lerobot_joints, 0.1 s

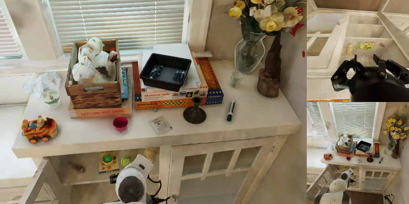R joints 4 6 -11 -146 4 190 -1, 593 -89 263, 59 -9 -80, 16 99 1, 66. Camera 84 -11 1170, 67 -23 -71, -33 -94 0
{"j1.pos": 3.6, "j2.pos": 6.1, "j3.pos": -11.4, "j4.pos": -146.1, "j5.pos": 3.8, "j6.pos": 189.8, "j7.pos": -1.2, "grip.pos": 74}

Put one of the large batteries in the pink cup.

{"j1.pos": 3.0, "j2.pos": -3.1, "j3.pos": -15.0, "j4.pos": -145.2, "j5.pos": -11.3, "j6.pos": 178.7, "j7.pos": 9.8, "grip.pos": 69}
